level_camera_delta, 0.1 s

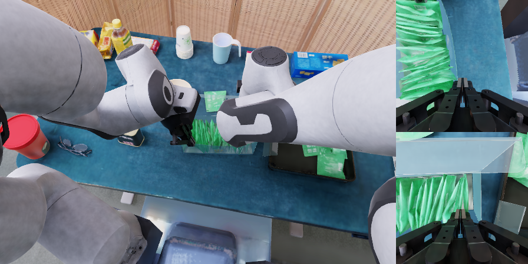R 151 699 371, 4 100 0, 100 -4 -7, 1. L -26 693 337, 37 91 -21, -24 -12 -96, 2. Camera 810, 0 88 47, 100 0 0

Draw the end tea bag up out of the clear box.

R481507497499502500499 L499507501500502500498
